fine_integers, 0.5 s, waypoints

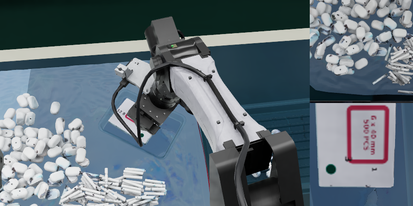R 456 -45 90, 18 23 -96, 76 -65 -1, 87. L 274 229 312, 45 0 -90, 0 -100 0, 94. Camera 55 -13 805, 51 -5 -86, -9 -100 0
45633,-4482,8996,-27050,-12531,-3882,8681,27409,22857,31194,30538,33,7186,9400

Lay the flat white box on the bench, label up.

46686,-2876,3348,-26976,-12800,-4256,8590,27408,22856,31196,30538,32,7187,9400
